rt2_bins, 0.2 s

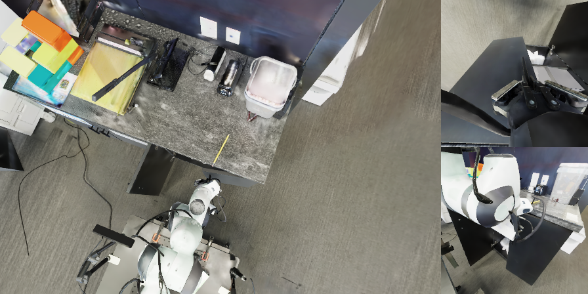R 640 20 229, 39 6 -92, -14 99 0, 12. Camera 574 -81 1833, 16 7 -98, 40 -92 0

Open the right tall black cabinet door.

0 115 119 128 127 134 132 254
